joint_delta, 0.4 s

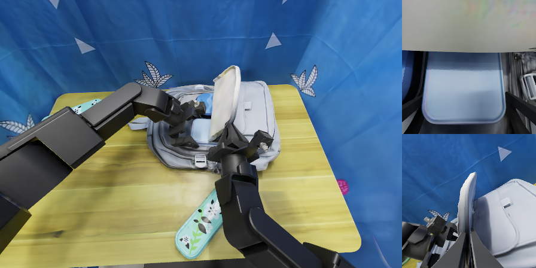R joints 5 8 52 -116 -29 -53 -9, 459 -43 180, 100 3 -5, 0 -88 -48, 5. L joints 39 -25 -54 71 33 -60 -36, 517 42 53, -6 -64 -76, -100 9 1, 99. Torso joints 58. Base. Camera 217 24 558, 50 1 -87, 1 -100 -1

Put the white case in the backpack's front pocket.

R500500500500500500500495 L513451505510531461504501 B500500500
